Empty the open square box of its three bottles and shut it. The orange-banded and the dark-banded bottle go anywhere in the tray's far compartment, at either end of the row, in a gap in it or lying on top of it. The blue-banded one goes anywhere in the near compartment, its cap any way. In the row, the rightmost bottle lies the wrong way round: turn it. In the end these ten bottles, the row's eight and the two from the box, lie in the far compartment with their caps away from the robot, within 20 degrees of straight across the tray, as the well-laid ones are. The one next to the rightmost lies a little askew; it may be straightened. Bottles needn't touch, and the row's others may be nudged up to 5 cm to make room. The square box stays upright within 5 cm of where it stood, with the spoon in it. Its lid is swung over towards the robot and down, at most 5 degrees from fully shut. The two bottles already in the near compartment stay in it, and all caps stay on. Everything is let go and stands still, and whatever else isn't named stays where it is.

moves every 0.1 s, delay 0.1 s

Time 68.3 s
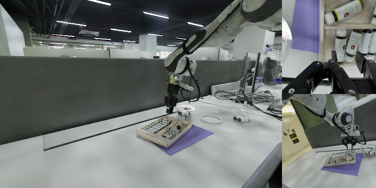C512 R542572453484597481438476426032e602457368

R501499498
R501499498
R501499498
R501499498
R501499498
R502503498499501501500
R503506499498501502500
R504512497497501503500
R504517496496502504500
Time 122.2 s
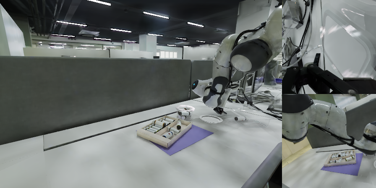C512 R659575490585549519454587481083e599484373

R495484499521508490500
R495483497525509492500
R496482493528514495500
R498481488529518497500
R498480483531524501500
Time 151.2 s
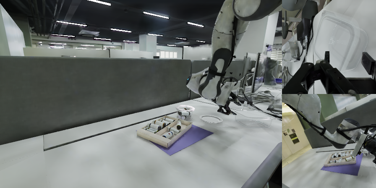C512 R641562447586551497450583473063e591448358

R487449498497501499520
R492457496497501500511
R496470494496501499500
R499480493496501499500
R500488492496501498500
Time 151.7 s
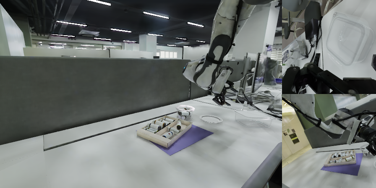C512 R637548448586552497449582474083e591442354

R500492492496501498500
R500493493496501498500
R500493493496500498500
R500493494496500499500
R500493494497500499500
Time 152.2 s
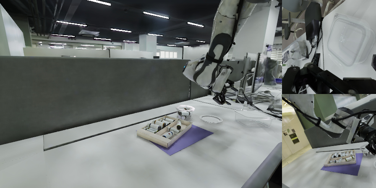C512 R637548448586551496450582473083e592441354

R499494495
R499495497
R499497498
hold
hold
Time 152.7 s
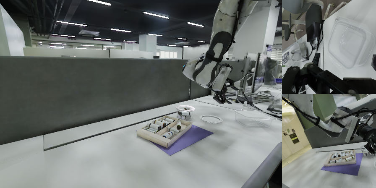C512 R637546446586551495450582471083e592440353

R502501501
R502501502
R501500502
R501500502
R501500502
R501500502
R501501502
hold
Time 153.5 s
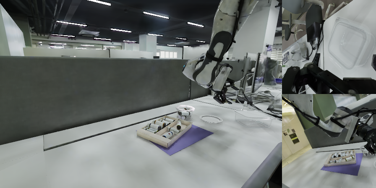C512 R637546446586550495451582471083e592440353

hold
hold
hold
hold
hold
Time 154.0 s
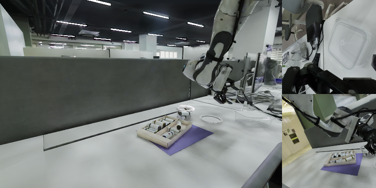C512 R637546446586550495450582471083e592440353

hold
hold
hold
hold
hold
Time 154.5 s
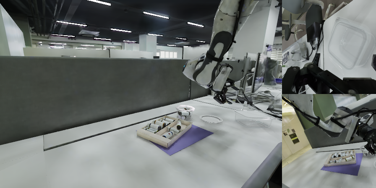C512 R637546446586550495450582471083e592440353

hold
hold
hold
hold
hold
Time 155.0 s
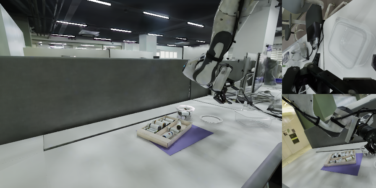C512 R637546446586550495450582471083e592440353

done
